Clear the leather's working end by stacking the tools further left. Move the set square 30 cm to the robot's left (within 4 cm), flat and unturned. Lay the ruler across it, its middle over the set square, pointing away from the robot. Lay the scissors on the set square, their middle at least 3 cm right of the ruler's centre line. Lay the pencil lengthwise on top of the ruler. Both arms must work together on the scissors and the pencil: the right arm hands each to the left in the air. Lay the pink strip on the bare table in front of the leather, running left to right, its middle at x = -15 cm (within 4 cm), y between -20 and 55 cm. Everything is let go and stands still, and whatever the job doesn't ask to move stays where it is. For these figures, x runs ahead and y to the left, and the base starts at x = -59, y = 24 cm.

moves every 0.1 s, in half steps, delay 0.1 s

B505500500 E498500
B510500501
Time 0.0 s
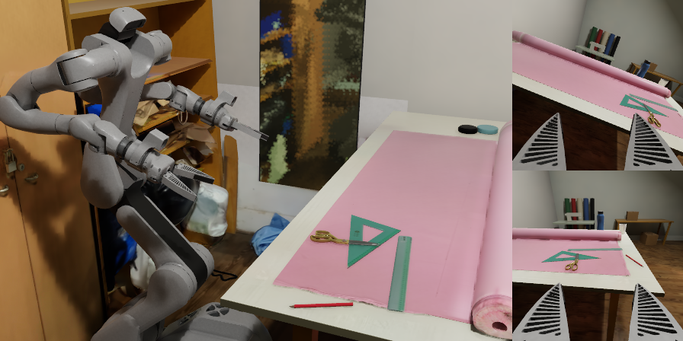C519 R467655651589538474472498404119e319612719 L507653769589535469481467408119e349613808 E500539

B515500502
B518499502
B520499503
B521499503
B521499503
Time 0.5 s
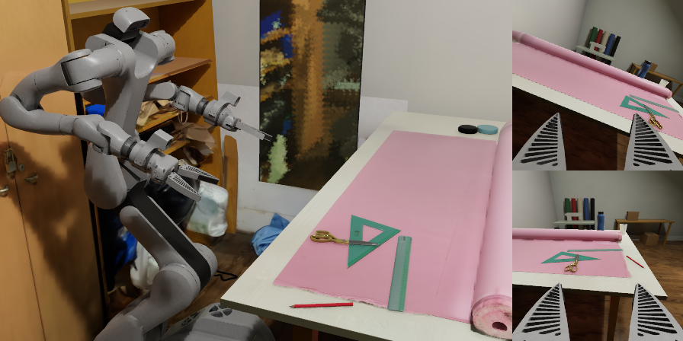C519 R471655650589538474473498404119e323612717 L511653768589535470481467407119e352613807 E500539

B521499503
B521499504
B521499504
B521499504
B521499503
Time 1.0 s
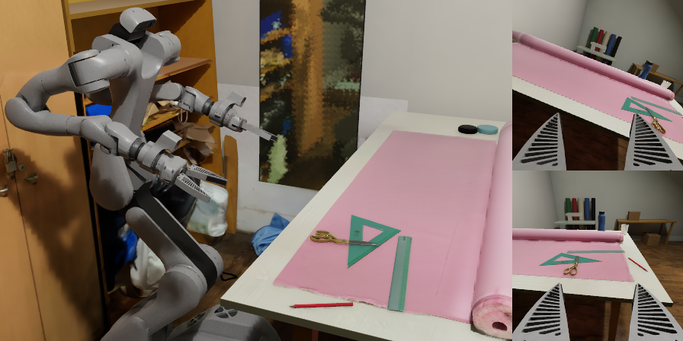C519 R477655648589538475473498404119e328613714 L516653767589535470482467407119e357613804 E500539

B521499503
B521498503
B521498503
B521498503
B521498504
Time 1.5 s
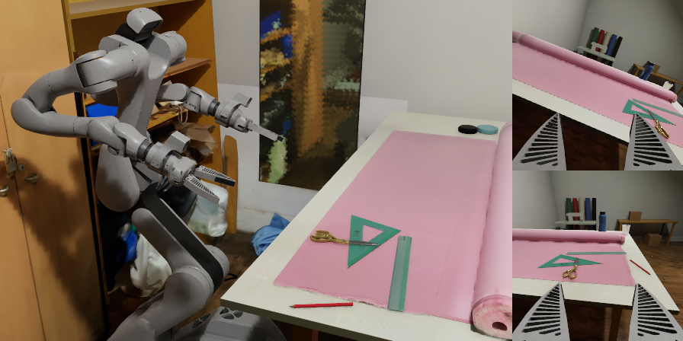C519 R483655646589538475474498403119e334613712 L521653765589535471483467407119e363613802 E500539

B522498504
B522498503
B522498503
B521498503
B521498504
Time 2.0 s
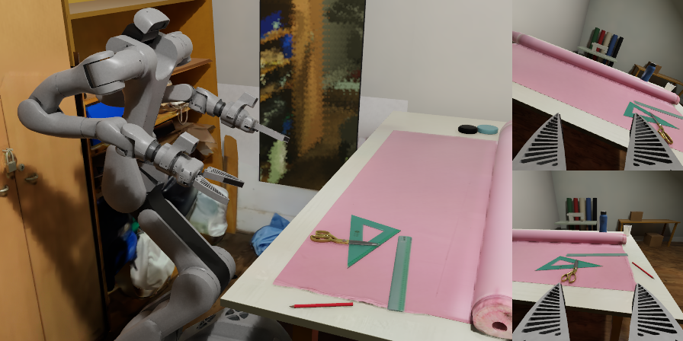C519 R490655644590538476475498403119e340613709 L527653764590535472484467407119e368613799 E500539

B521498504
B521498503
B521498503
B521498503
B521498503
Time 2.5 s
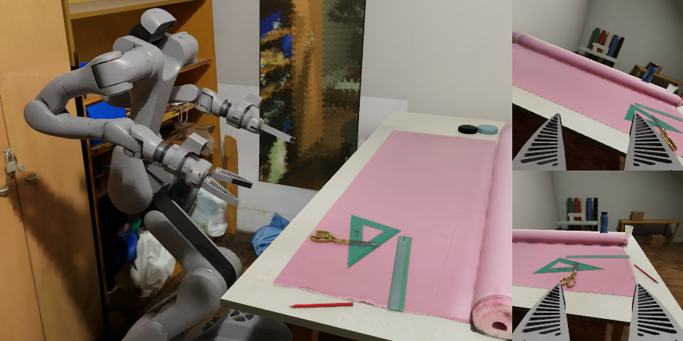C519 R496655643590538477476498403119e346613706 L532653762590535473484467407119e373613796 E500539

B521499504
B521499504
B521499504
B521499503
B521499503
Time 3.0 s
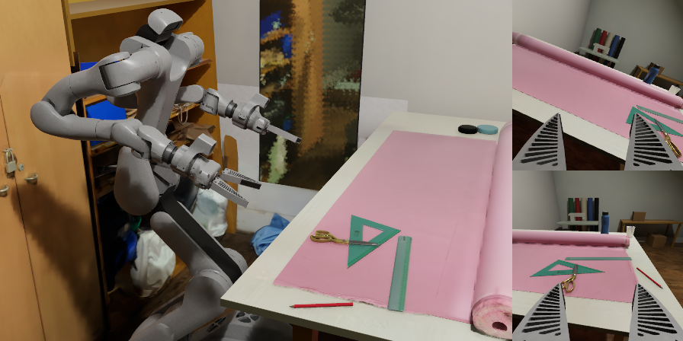C519 R503655641590538478477498403119e352613703 L538653761590535473485467407119e378613794 E500539

B521499503
B521499503
B521499503
B521499503
B521499503
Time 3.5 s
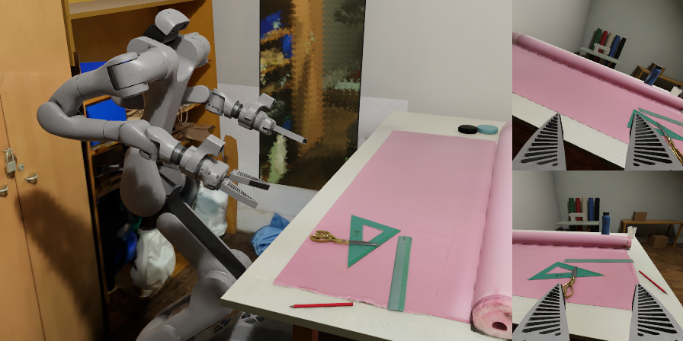C519 R509655639590538478477498403119e358613700 L543653760590535474486467407119e383613791 E500539

B522499504
B522499504
B522500504
B521500503
B521500503
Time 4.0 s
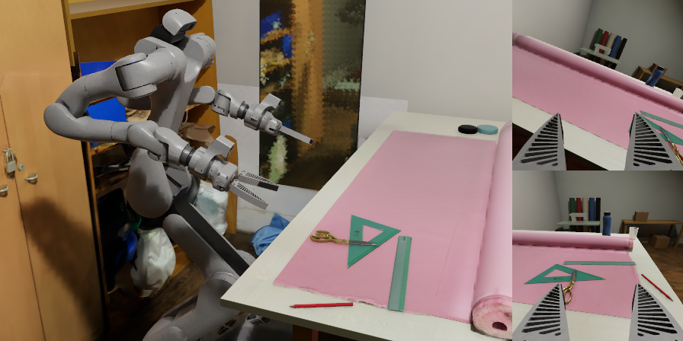C519 R515655638590538479478498402119e364613697 L549653758590535475486467407119e388613788 E500539

B521500503
B521500503
B521500504
B521501503
B521501503
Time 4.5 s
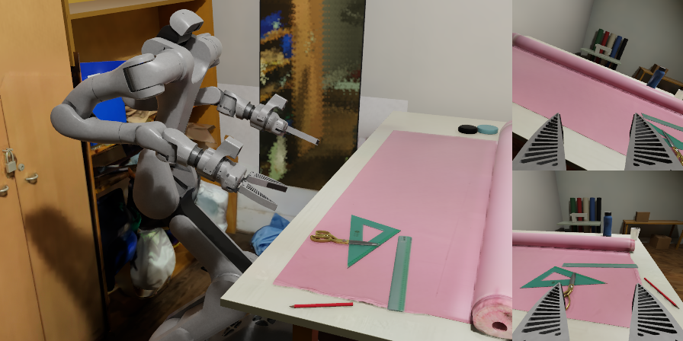C519 R522655636590538480479498402119e370613694 L554653757591535475487467406119e394613786 E500539

B521501504
B521501504
B522501504
B522501503
B522501503
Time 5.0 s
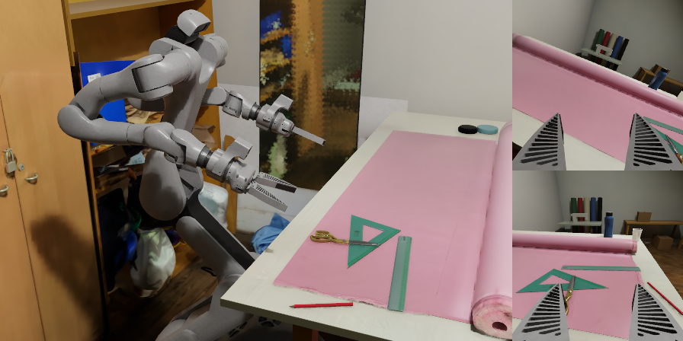C519 R528655635591538480480498402119e376613692 L559653756591535476488467406119e399613783 E500539

B521501503
B521501503
B521501503
B521501503
B521501503
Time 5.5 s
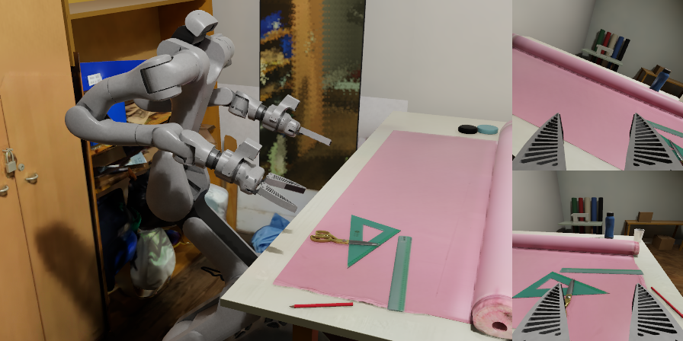C519 R535655633591538481480498402119e382613689 L565653755591535477489467406119e404613781 E500539

B521501504
B521501504
B521501504
B522501503
B522501503
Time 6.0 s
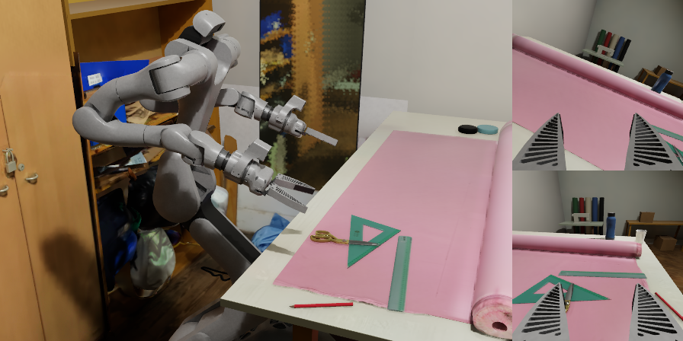C519 R541655632591538482481498402119e388613687 L570653754591535478489467406119e409613779 E500539

B522501503
B522501503
B521501503
B521501504
B521501504
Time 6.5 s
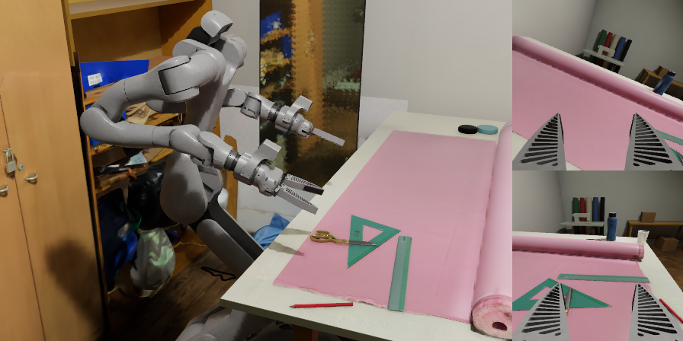C519 R548655631591538482482498402119e394613685 L576653753591535478490467406119e415613776 E500539

B521500503
B516501502
B511501502
B507501501
hold
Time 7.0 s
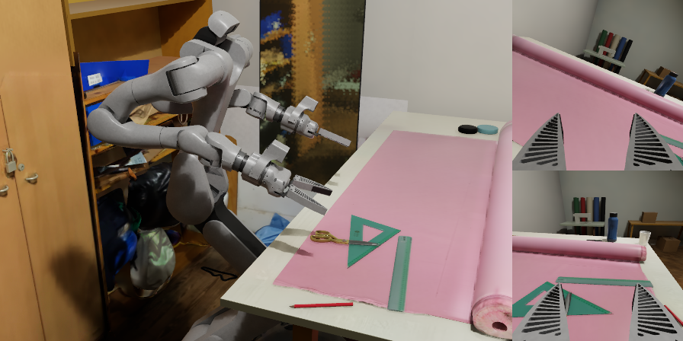C519 R553655630591538483482498402119e399613682 L581653752591535479491467406119e419613774 E500539

hold
hold
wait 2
R500498500497494503500
R502496502495486507500
R515494505492474512500
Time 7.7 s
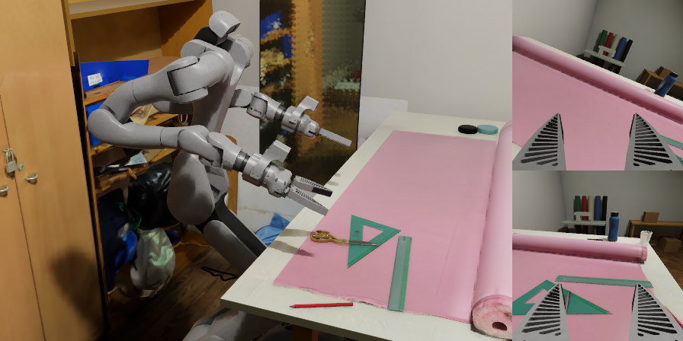C519 R553656629591539485485496401119e401615679 L581653752591535479491467406119e420613774 E500539

R526492504489466517500
R540492505488462517500
R553492506486460518500
R566496503486458518500
R573500498483458516500
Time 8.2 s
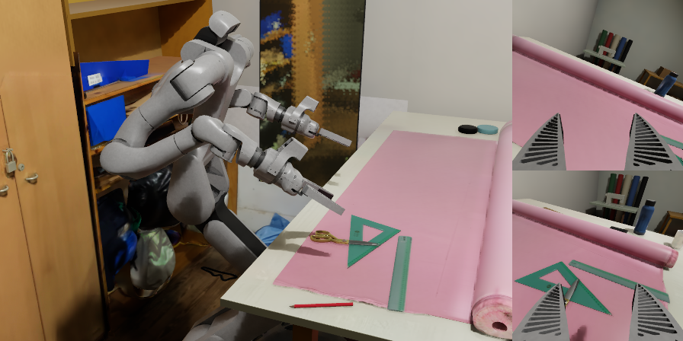C519 R560658630583555509518488402119e418637648 L581653752591535479491467406119e420613774 E500539

R580504492483460516500e634490307
R580508492484460518500e632454324
R582512489482460519500
R586512489482460519500
R589508486483460516500
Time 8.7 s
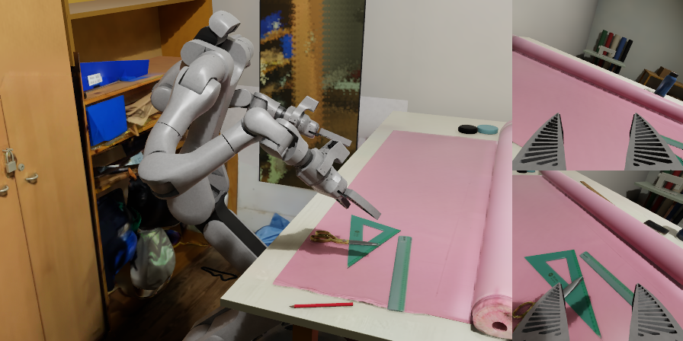C519 R578664631564571529555484418119e451633606 L581653752591535479491467406119e420613774 E500539

R594500479483462514500
R593494477483462514460e641408443
R599484473482462512460e650430474
R602480472480460513460e660446498
R603478483481456515471e668450519
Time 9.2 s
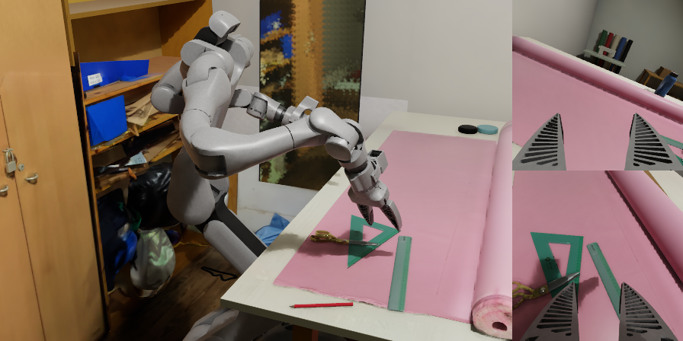C519 R594674631537585538581490442070e482615592 L581653752591535479491467406119e420613774 E500539

R595474493483452514482e666448536
R584470499485452514500e654418535
R566466510487454507500
R553464506488452503500
R530470516493444497500
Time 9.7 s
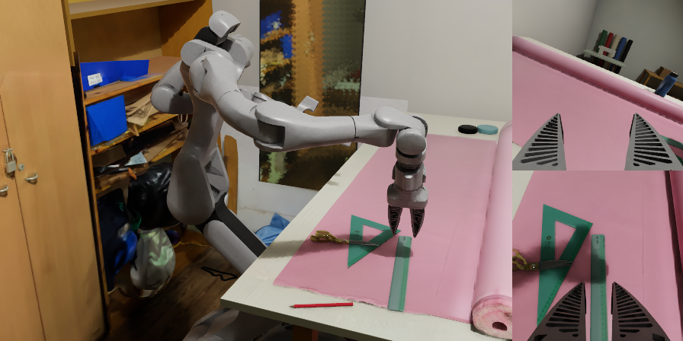C519 R605678630506594535598501480045e514601598 L581653752591535479491467406119e420613774 E500539

R518466525496438493500
R490480535496434493500
R477484542496432493500
R453496548499432496500
R446500549499432496500
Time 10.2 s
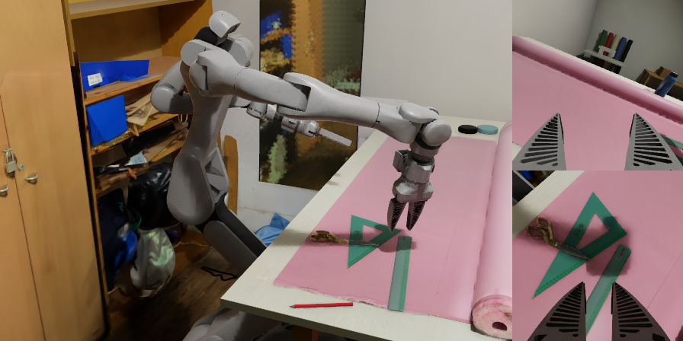C519 R601677636490595529594499535045e526587604 L581653752591535479491467406119e420613774 E500539

R435506550497434497500
R429514547495432497500
R434516544498432498500
R438520541498432498500e519478520
R444530531496432499500e525480529
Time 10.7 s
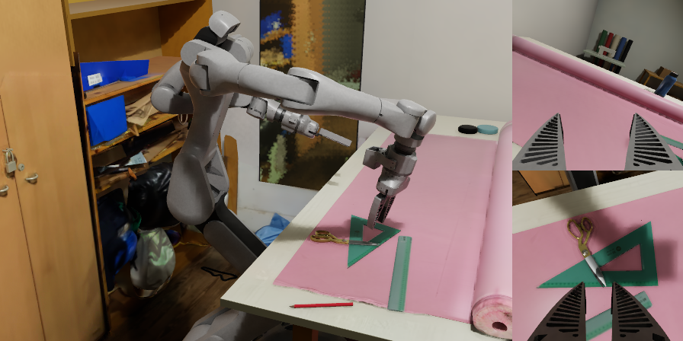C519 R586680647478596517558499582045e529584606 L581653752591535479491467406119e420613774 E500539

R464520529497432497500
R476522520498446498500
R481524515498460500500
R490514510500478500500e516486523
R494506508502492502500e511474514
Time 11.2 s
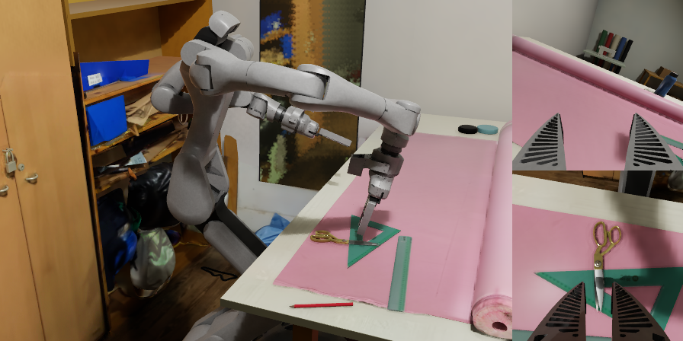C519 R578686652475597503516501599045e534583613 L581653752591535479491467406119e420613774 E500539

R506492501
R503494503
R497500503
R497500503
hold
hold
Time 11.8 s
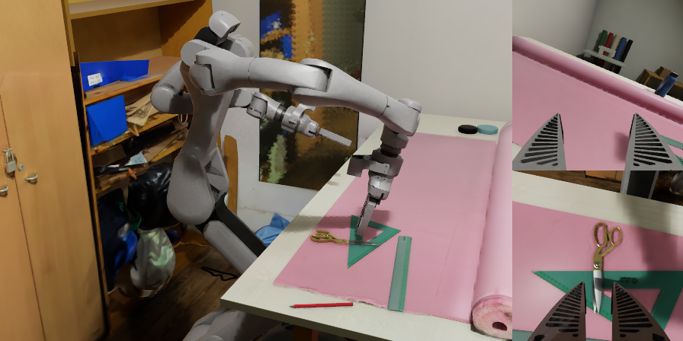C519 R578686652475597503513500599045e535580614 L581653752591535479491467406119e420613774 E500539

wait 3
R498502498
R498506498
R497520495
R494536491498502500500e503498505
R495538495e504500507
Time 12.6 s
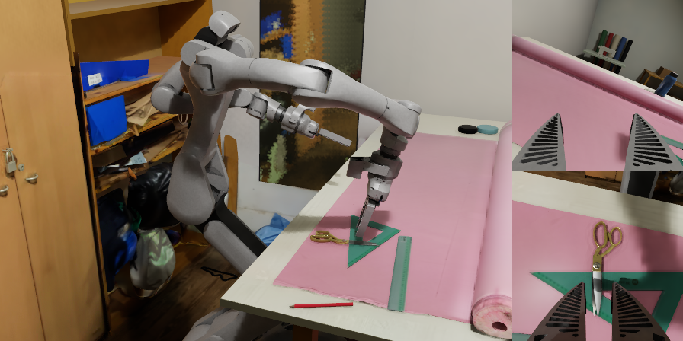C519 R577689652474596504514500599045e535581615 L581653752591535479491467406119e420613774 E500539

R507528496
R505522497
R502518500
R504512499
R502508500
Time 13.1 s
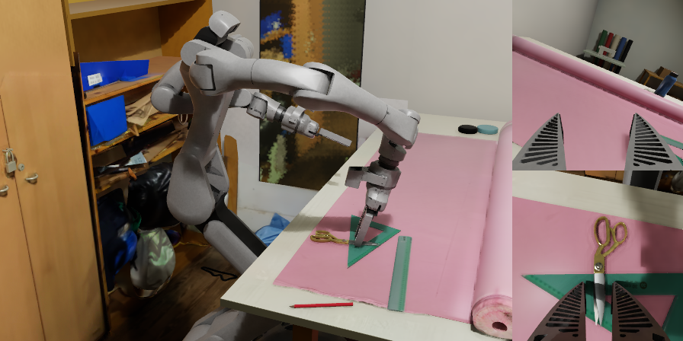C519 R577695651474596503514500599045e536583616 L581653752591535479491467406119e420613774 E500539

R502506502
R502506502
R504504499
R504504499
R504504499
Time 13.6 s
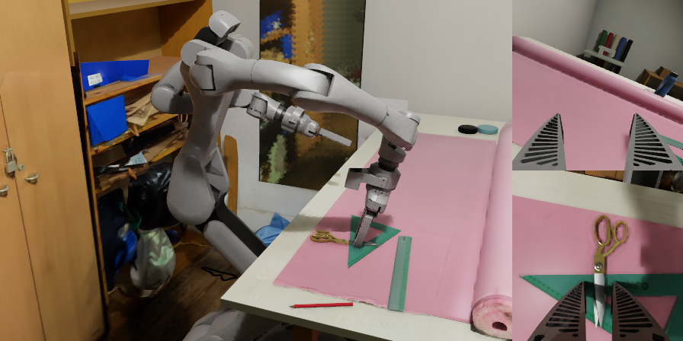C519 R577696651474596503514500599045e536583616 L581653752591535479491467406119e420613774 E500539

R504504501
R502504500e502492502
Re502492502
hold
hold
hold
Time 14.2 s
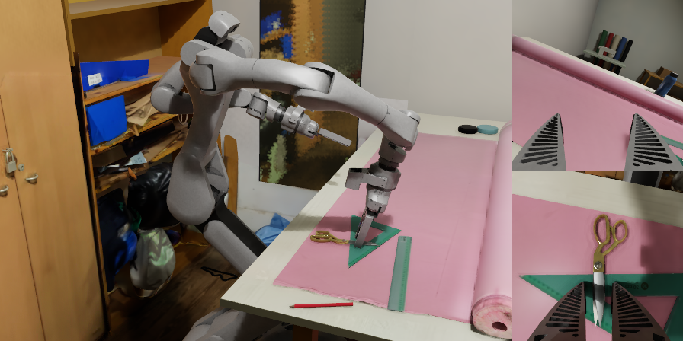C519 R577696652474597503514500599045e536583617 L581653752592534479491467406119e420613775 E500539

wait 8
R502502500 L500498498
R502500500
L500496492500506500500e507500548
R500500500 L501496485500508500500e511502565
R500500500498502498460 L503498469502514500500
R502500498498502498460 L504500464504518499500
R501500496500500500476 L506500456504522499500e534526560
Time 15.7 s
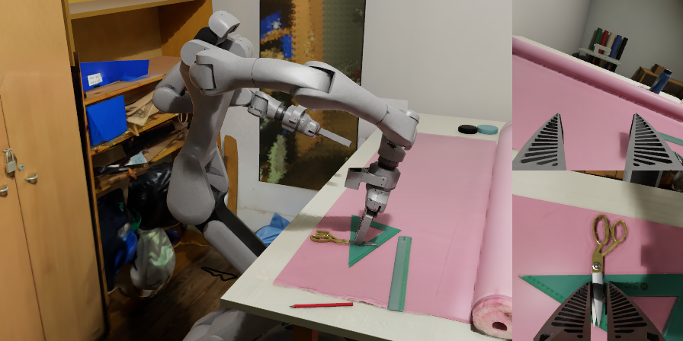C519 R577696652474597503514501599023e536582617 L581652749590535473485468406119e422614784 E500539

R501500496500500500481 L507502449504526501500e544530566
R498498500500500500481 L507506441510532500500
R498494502500500500481 L510506434512534497500
R503480497 L511508430514536497460
R503470495500502500490 L512508428516538498460
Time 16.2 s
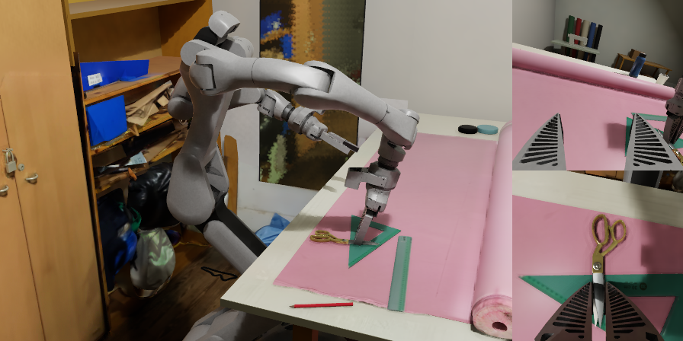C519 R577695652474597503514501599020e536581616 L583655736580538454461475411109e436623799 E500539

R502458481500512500490 L511508424520542498466
R499450467500520500490 L513508421521544495489
R501450442500536498490 L514512419525546494500
R500452426500546498490 L514514417529548493500e682500572
R500458408498556498490 L516514418533550491500e701478563
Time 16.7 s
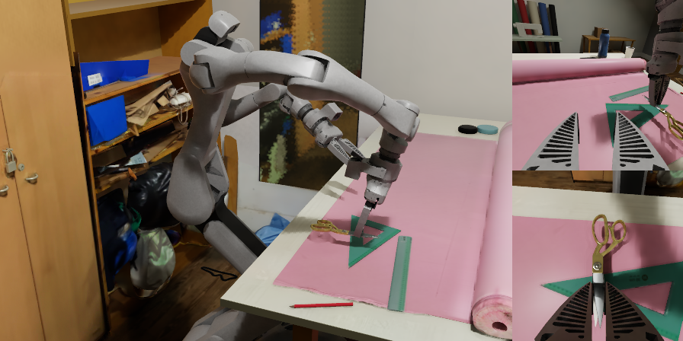C519 R575685644474596508532501595020e530573608 L584659716559548435430491429063e469631814 E500539

R498464402499564496490 L520516424537550490500
R497472394499568496490 L524514425539550489500
R498474392500568498490e420472446 L531508429540550487500
R497480396500566498490e429480457 L539504436542548484500
R503482403499562496490 L545500437542546484500e712382438
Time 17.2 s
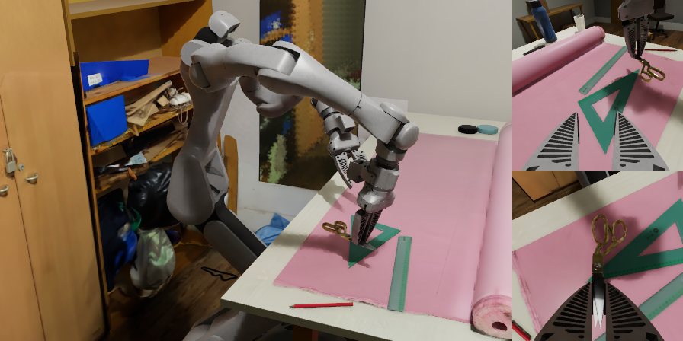C519 R573679618482597519578502562020e512566592 L583668695529568433405511469063e520620819 E500539

R502488420502552498490 L553496433544548484500e706370406
R499494433502544498490 L554496428549552483500e697354372
R500500453500530498490 L557498424554554484500e683340338
R502500473500518498490 L556498420556556483500e657326307
R504498491502508498490 L556496422556554483500e619324291
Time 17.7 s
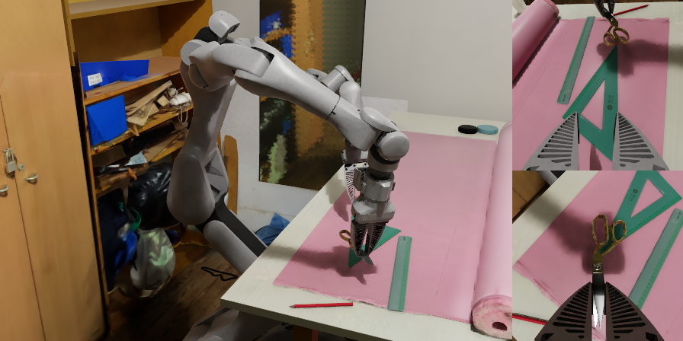C519 R572678601492597524596501529020e500566586 L585676680509587451402517511063e558598796 E500539

R503498497 L557492424552552484500e574338282
R504498501e507488503 L549486427542544488500e529372301
R504498501e507488505 L532490431533534493500
R509492502 L514506444526528498500
R507494503 L505514452523524501500
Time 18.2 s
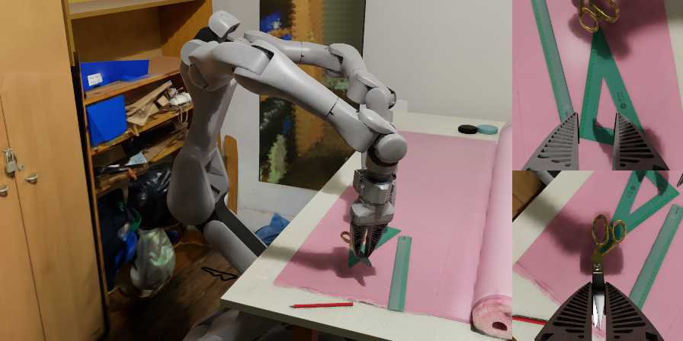C519 R572679600493597524596501526020e500565586 L593680666502599487414508551063e571570752 E500539

R502498502 L501518467518516500500e462478396
L498520474512512499500e463482418
L502508481506508499500
L499504488
L495504497
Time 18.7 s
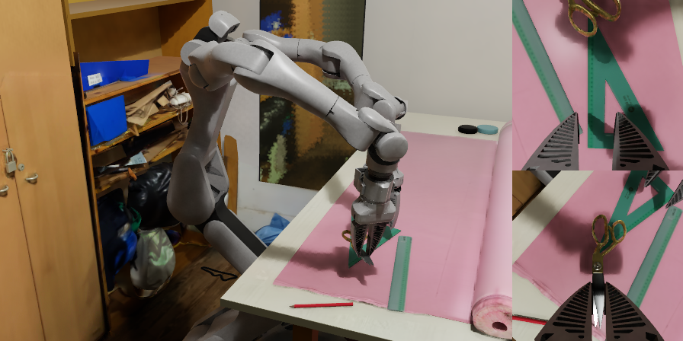C519 R572678600493597524596500526020e500564586 L595684660501600499421501561063e564566731 E500539

L496504499e494494491
L496504499e496494493
L501496496
hold
hold
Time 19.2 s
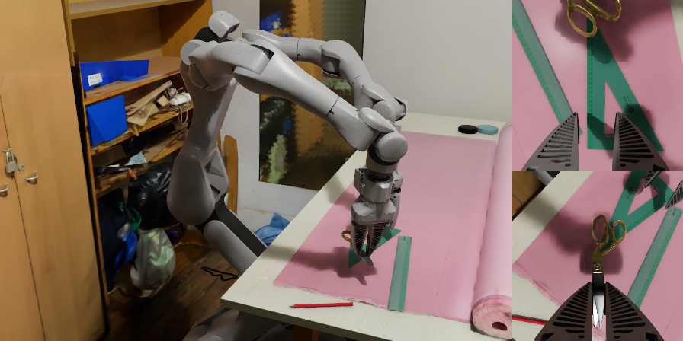C519 R572678600493597525596500527020e500564586 L594685660501600499421501561063e563566729 E500539

hold
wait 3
L498506500500502500491
L500510500500502502491
L499526496
L499542496e489516478
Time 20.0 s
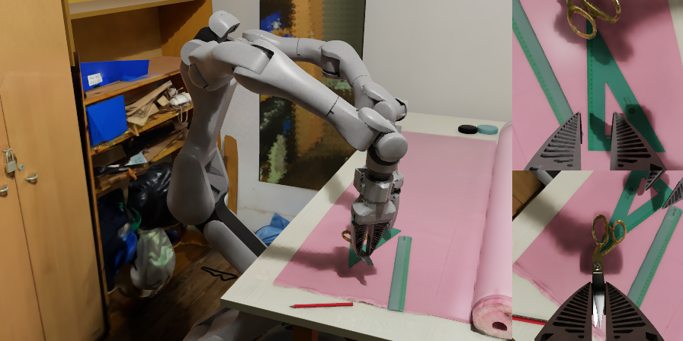C519 R572678600493597525596500527020e500564586 L594686660500600499421501562053e562566729 E500539

L497548497e489518478
L498538492
L495530495
L494520499
L498512500
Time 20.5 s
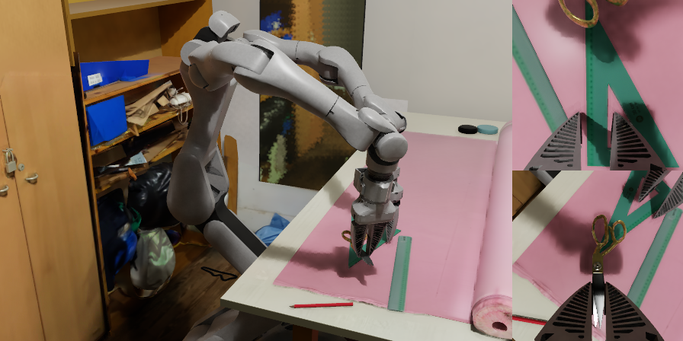C519 R572678600493597525596500527020e500564586 L594694659500600499421500562053e560570725 E500539

L500510500
L500508500
L500508500e494494491
L500508500e494494491
hold
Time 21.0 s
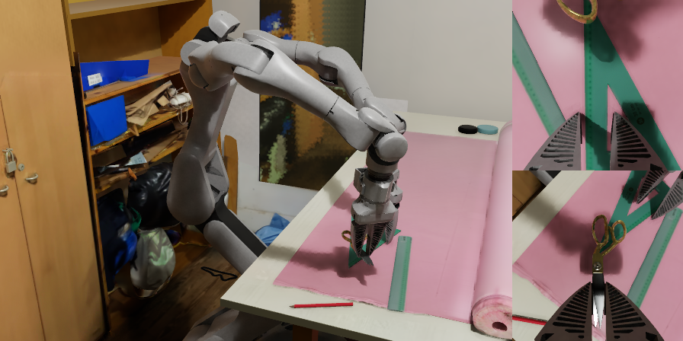C519 R572678600493597525596500527020e500564586 L594696659500600500421500562053e560571724 E500539

L500504498
L500504500
L500504500
L500504498
L500504498
L500504500
L500504500
L500504498
L500504498
L500504500
L500504500
L500504498
L500504498
L500504500
L500504500
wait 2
L500502498500500500460
L500502498500500500460
L498502500500500500465
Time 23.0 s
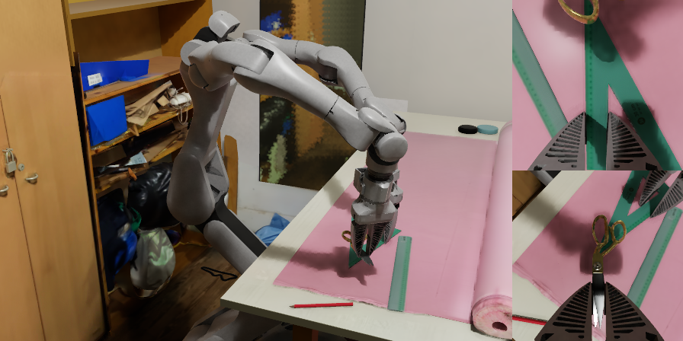C519 R572678600493597525596500527020e500564586 L594696659500600500421500562036e559570723 E500539

L498502500500500500465
L498500500500500500465
L498496500
L498484500
L500472502
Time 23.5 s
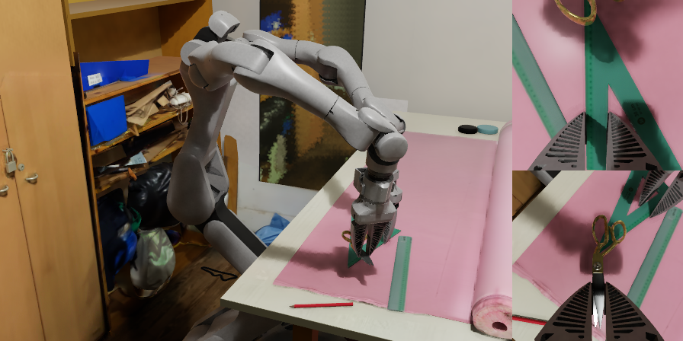C519 R572678600493597525596500527020e500564586 L594696659500600500422500562036e560570724 E500539

L502470500
L502474500
L502484500
L502492500e494486493
Le494488491
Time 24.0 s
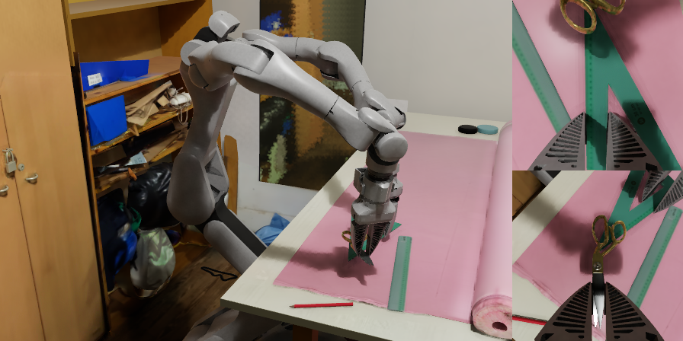C519 R572678600493597525596500527020e500564586 L594691660500600500422500562036e560566725 E500539

L505494495
L503496497
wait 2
L503498503
L504496509
L512494534
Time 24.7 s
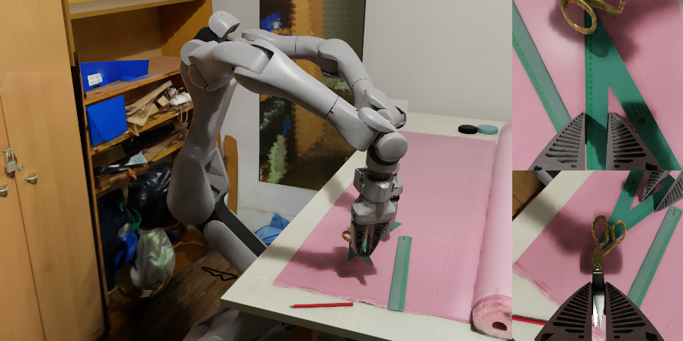C519 R572678600493597525596500527020e500564586 L594690660500600500422500562036e561564727 E500539

L519494555
L532494589
L541494610
L547494629
L552496640
